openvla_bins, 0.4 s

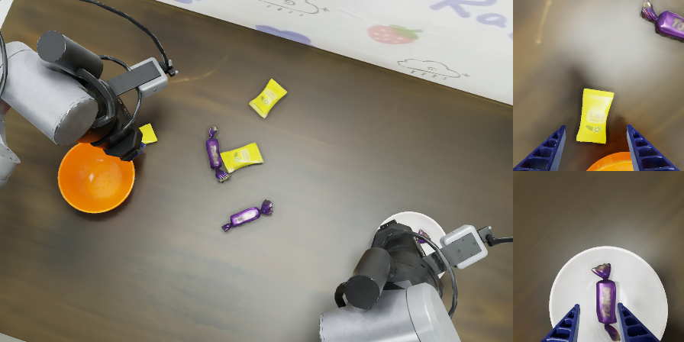R 227 112 917, 38 -21 90, 50 87 0, 34. L -192 -63 994, 23 7 97, 54 82 -19, 54. Camera 1009, 0 -23 -97

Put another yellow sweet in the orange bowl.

109 117 125 129 125 99 85 130 131 146 129 128 128 134
